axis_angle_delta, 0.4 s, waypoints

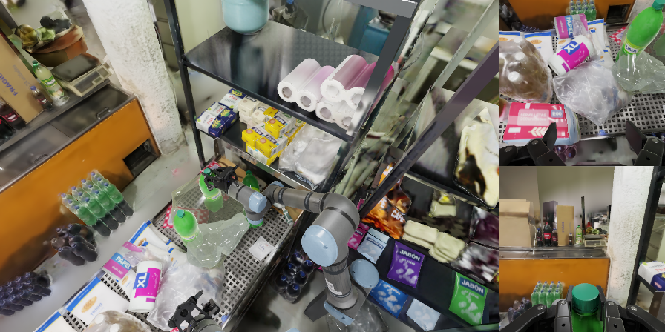R 779 -125 353, 99 3 -16, 3 -100 -1, 32. L 374 313 418, 49 1 -87, -1 -100 -1, 88. Camera 178 274 1341, 38 -45 -81, -76 -65 0

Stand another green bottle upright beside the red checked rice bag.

right position: 6.8 1.0 0.6; rotation: -0.06 -1.00 -0.05 1.0; gripper: 0.0
left gripper: 8.8
